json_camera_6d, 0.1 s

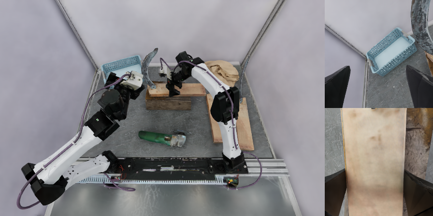R 46 -113 884, -66 37 65, 1 -86 50, 81. L -169 -124 637, 3 -87 49, 84 28 46, 86. Camera 855, -3 -49 -87
{"right": {"position": [0.046, -0.113, 0.884], "rotation": [-0.749, -0.340, -0.568, 0.010, -0.864, 0.504], "gripper": 0.081}, "left": {"position": [-0.169, -0.124, 0.637], "rotation": [0.540, -0.401, -0.740, 0.841, 0.285, 0.460], "gripper": 0.086}}

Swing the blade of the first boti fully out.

{"right": {"position": [0.047, -0.103, 0.899], "rotation": [-0.753, -0.344, -0.561, 0.016, -0.861, 0.508], "gripper": 0.040}, "left": {"position": [-0.169, -0.124, 0.637], "rotation": [0.541, -0.400, -0.740, 0.841, 0.285, 0.460], "gripper": 0.086}}
